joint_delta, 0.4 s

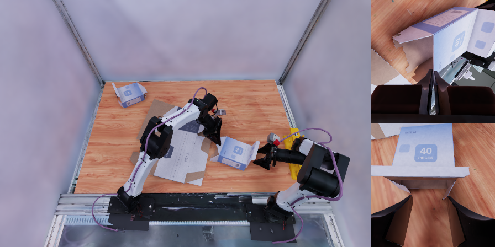R joints -25 94 45 -56 -67 -101, 246 -267 58, 29 88 -39, 93 -35 -11, 61. L joints -38 136 116 -56 43 -22, 301 -86 79, -28 -66 -70, -25 -65 71, 2. Camera -146 34 953, 53 5 -85, 6 -100 -2

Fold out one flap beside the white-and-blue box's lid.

R520448438477537483501 L502499502499496495498
